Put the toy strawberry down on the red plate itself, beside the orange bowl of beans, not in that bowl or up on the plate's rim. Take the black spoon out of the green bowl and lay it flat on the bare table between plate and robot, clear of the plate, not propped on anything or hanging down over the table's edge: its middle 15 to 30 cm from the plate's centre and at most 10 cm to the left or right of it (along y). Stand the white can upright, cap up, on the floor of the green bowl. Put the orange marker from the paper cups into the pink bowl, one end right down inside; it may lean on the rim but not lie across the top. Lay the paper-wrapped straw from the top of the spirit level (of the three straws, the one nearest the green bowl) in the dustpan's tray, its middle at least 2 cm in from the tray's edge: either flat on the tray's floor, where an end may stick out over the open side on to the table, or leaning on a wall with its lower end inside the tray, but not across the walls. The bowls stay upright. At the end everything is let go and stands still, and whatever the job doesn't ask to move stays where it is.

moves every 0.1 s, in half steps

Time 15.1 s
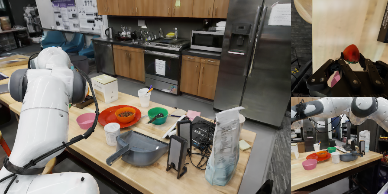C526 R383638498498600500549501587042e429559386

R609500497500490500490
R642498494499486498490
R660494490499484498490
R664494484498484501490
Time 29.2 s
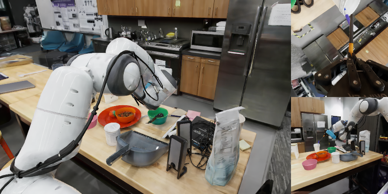C526 R522602516520542588441434546007e474544371

R503510497
R508506497
R510504499
R510502499
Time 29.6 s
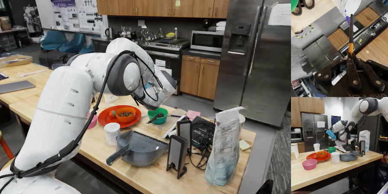C526 R522602516520543588441434546007e474543371

R508502499
R504502501
hold
hold
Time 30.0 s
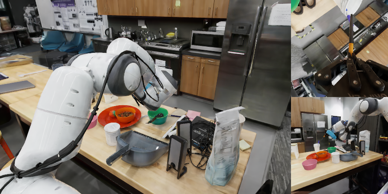C526 R523602516520543588441434546007e475543370

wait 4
R488502491496500501493
R476502481492498501493
R442506450477496502493
R432506435473496503493
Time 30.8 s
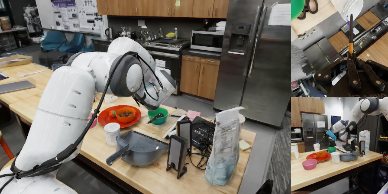C526 R518605514518548586439437548007e476542368

R427494426473498503493e531430396
R414494418469496502493e523430390
R416502426470496500493
R388522417460492499493
